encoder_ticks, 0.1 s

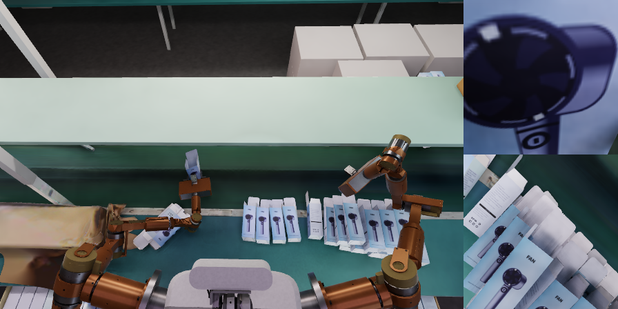R joints 151 -52 -86 -116 76 148 17, 398 -435 381, 28 0 -96, 60 -78 18, 84. L joints 51 83 -12 -72 36 81 -114, 615 226 69, 96 16 -23, 17 -99 2, 57. Camera -95 -16 1311, 55 3 -83, 2 -100 -2
3767,1459,1071,724,2915,3730,2247,84,2629,2995,1917,1233,2456,2968,748,57

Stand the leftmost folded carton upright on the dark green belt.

3767,1459,1071,724,2915,3730,2247,84,2629,2995,1917,1233,2456,2968,748,84
